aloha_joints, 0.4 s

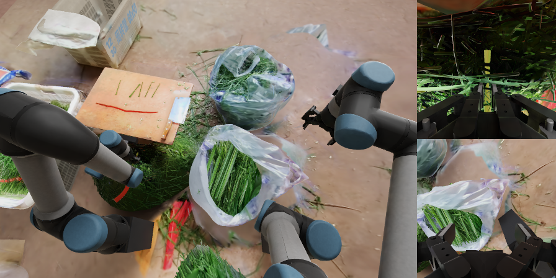R joints -204 -116 116 -89 -91 17, 328 -386 704, -2 -1 -100, -65 -76 2, 85. L joints -201 -60 148 -177 -90 -8, 351 395 297, 0 0 -100, -21 -98 0, 10. Camera -1 -30 1369, 42 2 -91, 3 -100 -1
[-3.505, -1.051, 2.584, -3.096, -1.572, -0.148, 0.12, -3.552, -2.026, 2.019, -1.549, -1.584, 0.295, 1.00]

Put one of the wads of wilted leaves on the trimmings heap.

[-3.505, -1.030, 2.584, -3.117, -1.572, -0.149, 0.00, -3.552, -2.026, 2.019, -1.549, -1.584, 0.295, 1.00]
